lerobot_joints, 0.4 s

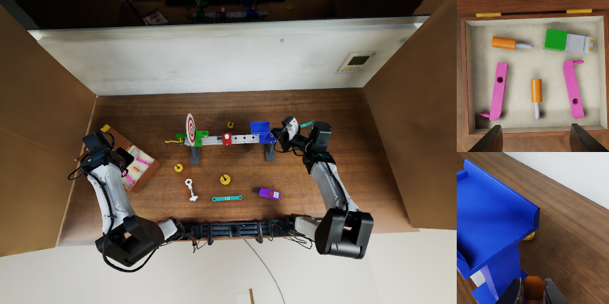R joints -9 80 48 -2 -49 -26, 383 -178 217, 65 66 -37, 72 -70 2, 13. L joints 33 83 73 -56 -8 -18, 270 452 196, 25 33 -91, 80 -59 0, 40. Camera 40 22 909, 35 0 -94, -3 -100 -1
{"right_j1.pos": -8.7, "right_j2.pos": 79.9, "right_j3.pos": 47.6, "right_j4.pos": -1.8, "right_j5.pos": -48.7, "right_j6.pos": -26.1, "right_grip.pos": 14, "left_j1.pos": 32.8, "left_j2.pos": 82.9, "left_j3.pos": 72.7, "left_j4.pos": -56.0, "left_j5.pos": -8.1, "left_j6.pos": -18.1, "left_grip.pos": 43}

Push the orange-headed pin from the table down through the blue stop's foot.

{"right_j1.pos": -8.7, "right_j2.pos": 80.0, "right_j3.pos": 47.4, "right_j4.pos": -2.4, "right_j5.pos": -48.4, "right_j6.pos": -25.9, "right_grip.pos": 0, "left_j1.pos": 32.8, "left_j2.pos": 82.9, "left_j3.pos": 72.7, "left_j4.pos": -56.0, "left_j5.pos": -8.1, "left_j6.pos": -18.1, "left_grip.pos": 43}
